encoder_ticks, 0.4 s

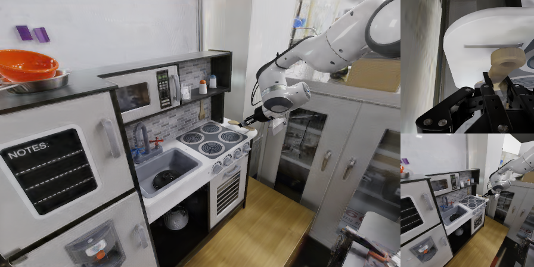R joints -32 43 14 -94 95 168 -119, 739 -285 293, 77 4 -64, -5 100 0, 18. Camera 221 451 732, 66 -58 -48, -67 -74 -4
1684,2541,2203,981,3132,3962,691,18

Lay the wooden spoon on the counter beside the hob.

1682,2592,2200,1044,3146,3958,672,0
